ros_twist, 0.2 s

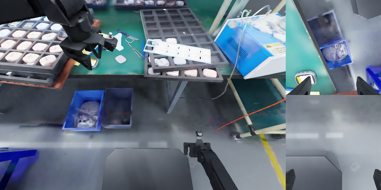R 306 -272 -362, 43 -1 -90, 0 -100 1, 99. L 508 195 121, -1 0 -100, -94 33 0, 54. Base. Camera 219 25 399, 50 1 -87, 1 -100 -1

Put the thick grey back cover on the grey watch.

right_twist: {linear: {x: 0.000, y: 0.000, z: 0.000}, angular: {x: 0.00, y: 0.00, z: 0.00}}
right_gripper: {position: 0.100}
left_twist: {linear: {x: 0.000, y: 0.000, z: 0.000}, angular: {x: 0.00, y: 0.00, z: 0.00}}
left_gripper: {position: 0.056}
cmd_vel: {linear: {x: 0.049, y: -0.008}, angular: {z: 0.00}}
